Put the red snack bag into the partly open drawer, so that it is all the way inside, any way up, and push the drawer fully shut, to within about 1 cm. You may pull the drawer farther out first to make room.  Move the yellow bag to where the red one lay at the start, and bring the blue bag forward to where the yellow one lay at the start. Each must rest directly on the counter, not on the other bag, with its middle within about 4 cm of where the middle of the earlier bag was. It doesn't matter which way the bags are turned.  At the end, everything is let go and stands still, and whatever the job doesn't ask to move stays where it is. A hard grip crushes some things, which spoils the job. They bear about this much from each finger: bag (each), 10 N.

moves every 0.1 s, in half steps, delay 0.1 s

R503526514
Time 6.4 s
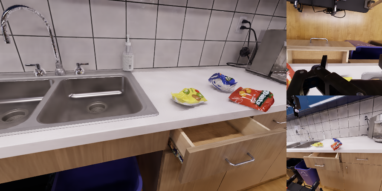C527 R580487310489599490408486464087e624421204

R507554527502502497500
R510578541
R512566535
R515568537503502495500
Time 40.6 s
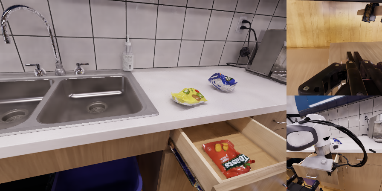C527 R636586317499600505404500473008e624422271

R479524585524500507500
R473528598527500509500
R471528606529500510500
R471526599527498509500
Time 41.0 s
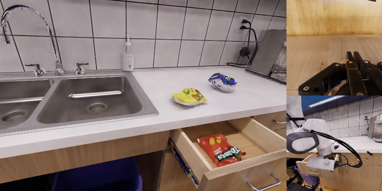C527 R634588328496598517404501473008e633427276

R469534603524498510500
R468540604524498510500
R468540595521498508500
R466548596516498508500
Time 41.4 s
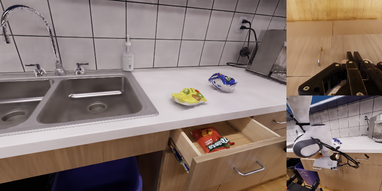C527 R631592339493596528404501473008e641435283

R466556596512498507500
R468554588510496506500
R466558592510496503500
R469562594509496501500
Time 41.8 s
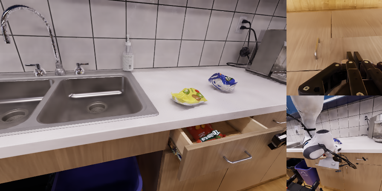C527 R628599350490594532403499474008e645444291

R473560584507496500500
R473558587512496500500
R475554585513496501500
R478550580513496501500
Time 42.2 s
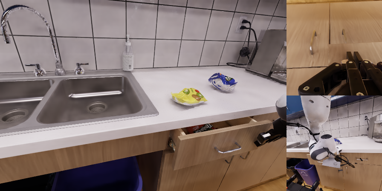C527 R624605360489593536403499474008e646453298

R479542574513496501500
R480534568513496501500
R481526559512496500500
R481520551512496500500
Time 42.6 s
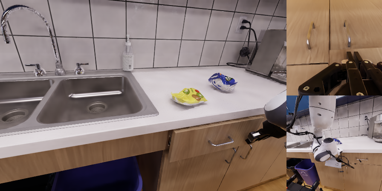C527 R623610368488591540403499474008e647460301

R481514543510494499500
R481510540509494501500
R480506537507494500500
R480504537507496500500
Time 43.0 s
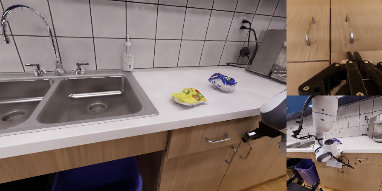C527 R622612371488590543403499474008e648464303

R478502536506496501500
R479502534504496500500
R480502530504496500500
R481502524
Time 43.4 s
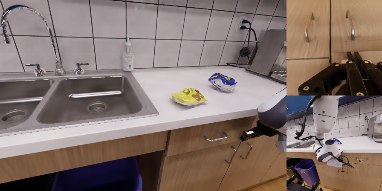C527 R622612374488589544403500474008e648465304

R483502520
R482502517
R484502516
R485502514
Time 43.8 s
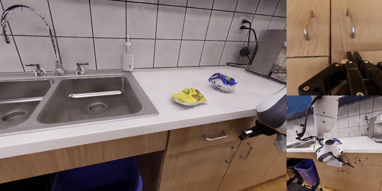C527 R621612375487589545404500473008e647465304

R488502509
R493502503
hold
hold
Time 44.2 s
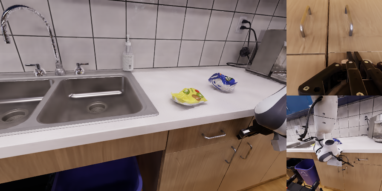C527 R619612376487588545404500472008e646466305

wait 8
R508488475494500499500
R514480445489500496500
R522470417483500494500
R527458393476502493500
